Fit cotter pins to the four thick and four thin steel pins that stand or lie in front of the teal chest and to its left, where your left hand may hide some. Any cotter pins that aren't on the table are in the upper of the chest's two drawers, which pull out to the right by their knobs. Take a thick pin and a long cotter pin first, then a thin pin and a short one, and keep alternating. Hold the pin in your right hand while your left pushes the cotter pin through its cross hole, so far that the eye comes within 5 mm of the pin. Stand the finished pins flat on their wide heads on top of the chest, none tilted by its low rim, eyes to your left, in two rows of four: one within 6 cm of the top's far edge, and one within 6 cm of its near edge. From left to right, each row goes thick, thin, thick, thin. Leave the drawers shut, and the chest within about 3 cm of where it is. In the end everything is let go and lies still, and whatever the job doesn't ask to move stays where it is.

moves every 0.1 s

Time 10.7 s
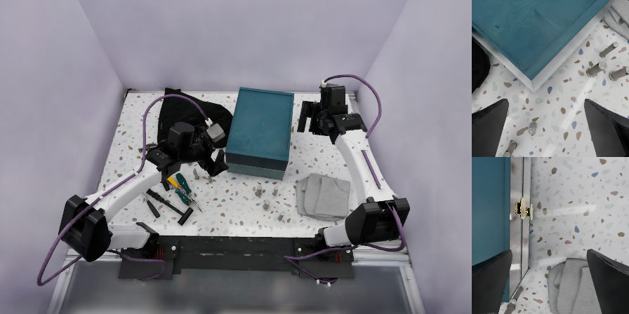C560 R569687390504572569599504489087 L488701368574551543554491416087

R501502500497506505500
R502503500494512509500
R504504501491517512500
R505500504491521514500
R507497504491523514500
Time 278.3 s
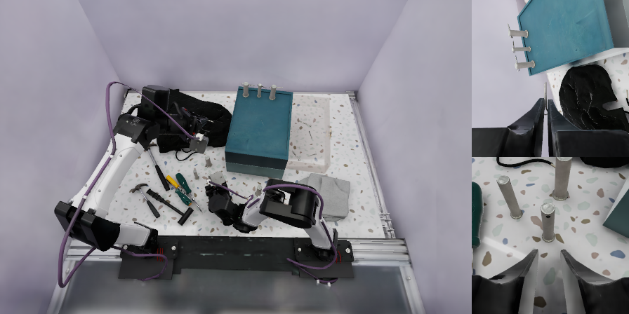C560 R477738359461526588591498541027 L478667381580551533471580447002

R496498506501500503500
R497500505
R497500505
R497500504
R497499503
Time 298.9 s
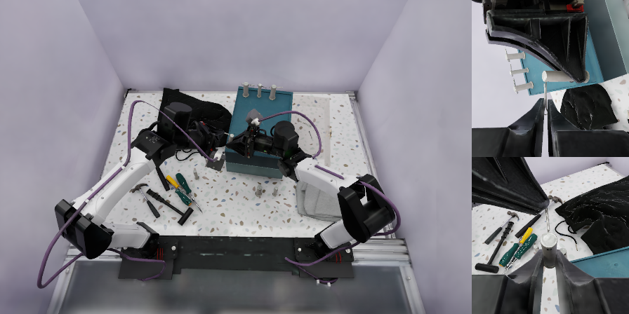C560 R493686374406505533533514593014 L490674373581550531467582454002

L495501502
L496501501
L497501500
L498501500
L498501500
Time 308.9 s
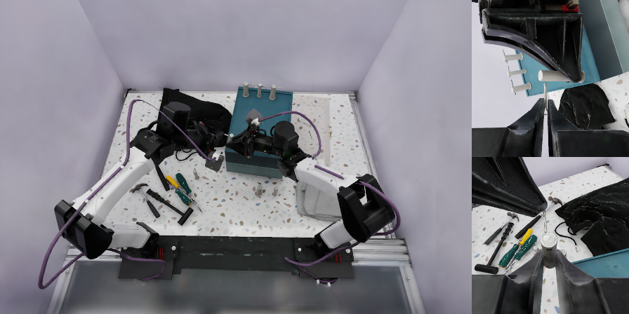C560 R493685374406504533533513593014 L489675373581551530466581452002

L499499503
L500498503
R500500498 L501497502
R500500498 L501497501
L502497501
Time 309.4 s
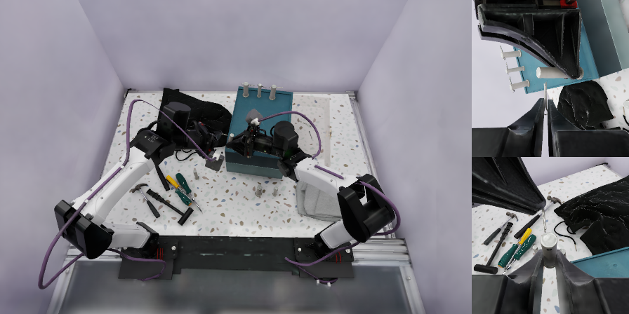C560 R493686375406505534534513593014 L489675373580552531466581452002

L502497501
L502497501
L502497501
L501498501
L501498500
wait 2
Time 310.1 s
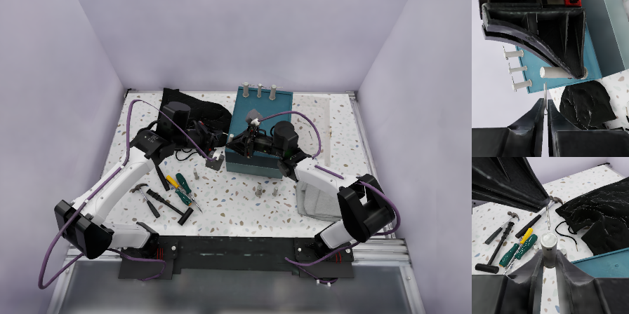C560 R493686374406505533533513593014 L489674374580551532466582453002

hold
L502500498
L505501496
L506501496
L505501497
L503502498
L500503499
L500503498
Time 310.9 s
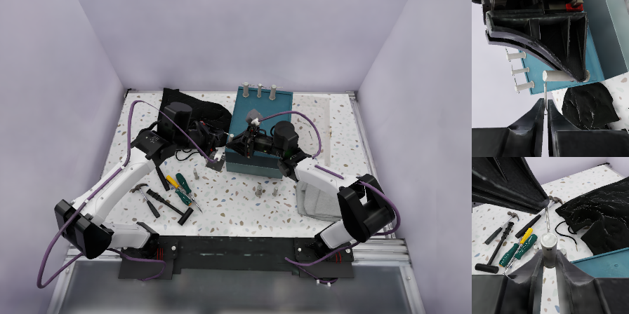C560 R493686374406505533533513593014 L490674373580550532466583455002

L500503498
L500503498
L500503498
L500503499
L500503498
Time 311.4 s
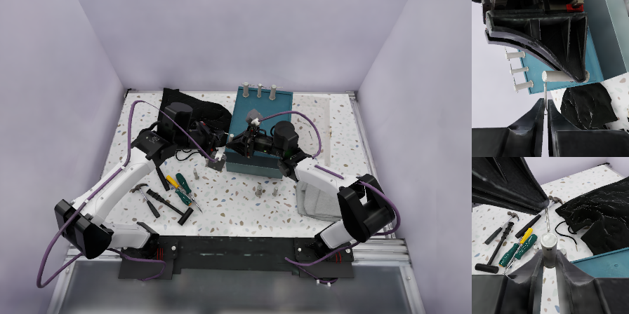C560 R493686374406505533533513593014 L490674373580551532467582454002

L500503498
L500503499
L500503499
L500503499
L500503499
L500503499
L500503499
L500502499
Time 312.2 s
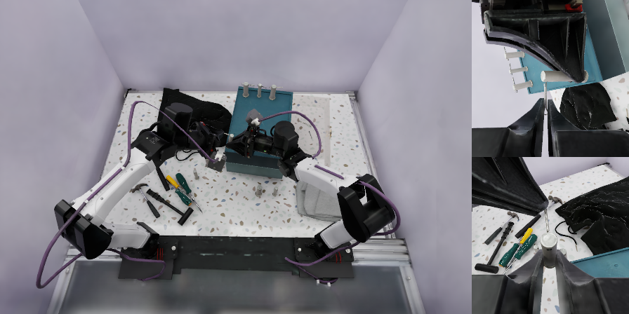C560 R493686374406505533533513593014 L490674373580551532467582453002

hold
hold
hold
hold
L501500499
L502500499
L502500499
L502500499
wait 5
L501501499
L503502499
L503502499
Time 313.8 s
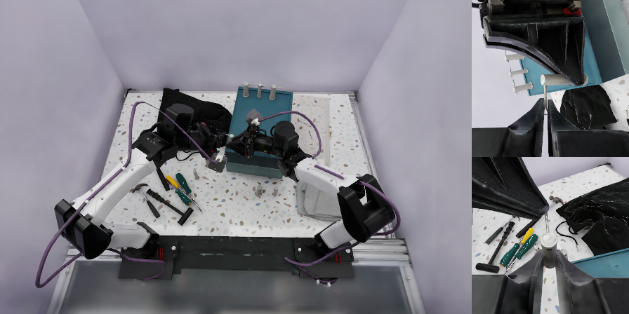C560 R493686374405505532532513594014 L491674373580551532466582454002

L501502499
hold
hold
hold
L502502499
L505502499
